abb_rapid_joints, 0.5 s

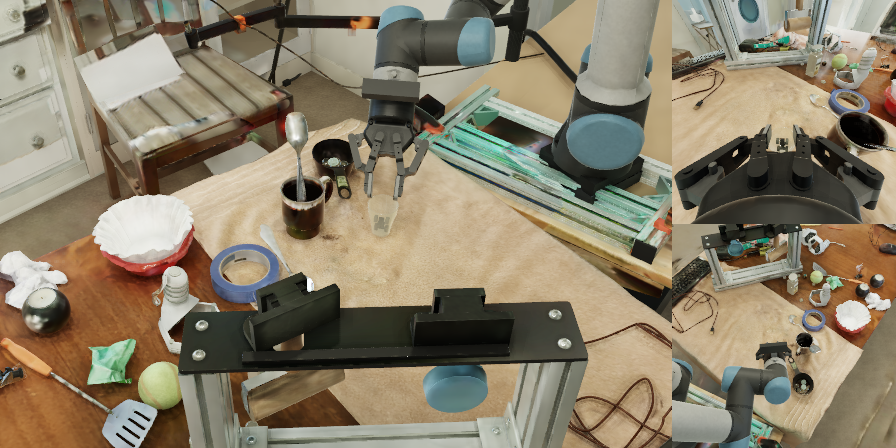R joints -232 -86 140 -133 -39 -104, 456 -55 95, 53 58 -63, 73 -68 -1, 35. Camera 1086 731 910, -42 -62 -67, -83 56 0
MoveAbsJ [-231.7,-85.7,140.2,-133.2,-39.5,-103.8], vmax, fine, tool0;
g_MoveTo 34.5;

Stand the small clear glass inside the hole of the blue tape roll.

MoveAbsJ [-218.3,-88.9,132.5,-134.1,-63.5,-91.8], vmax, fine, tool0;
g_MoveTo 53.5;
